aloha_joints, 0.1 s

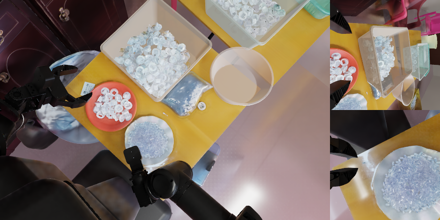R joints -47 -24 100 -105 -104 61 -61, 143 -39 53, 0 0 -100, 91 -42 0, 23. L joints 55 8 27 -135 9 22 -30, 256 338 194, 78 -21 -59, -27 -96 -1, 94. Camera 238 -30 1071, 13 12 -98, 67 -74 0
[0.954, 0.142, 0.475, -2.349, 0.155, 0.384, -0.522, 1.00, -0.820, -0.414, 1.749, -1.832, -1.820, 1.070, -1.070, 0.24]

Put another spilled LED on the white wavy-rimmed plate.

[0.954, 0.142, 0.475, -2.349, 0.155, 0.384, -0.522, 1.00, -0.817, -0.414, 1.751, -1.836, -1.820, 1.069, -1.072, 0.25]
